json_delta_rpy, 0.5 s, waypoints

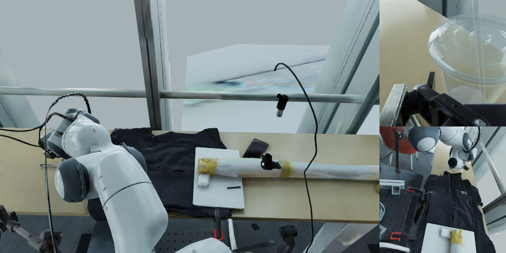R 658 602 63, 52 75 -42, 82 -57 -1, 89. Camera -135 -38 978, 71 4 -70, 5 -100 0

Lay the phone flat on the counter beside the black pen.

{"arm": {"position": {"x": -23.6, "y": -134.5, "z": 94.0}, "rotation": {"roll": -10.2, "pitch": -8.5, "yaw": 2.9}}}
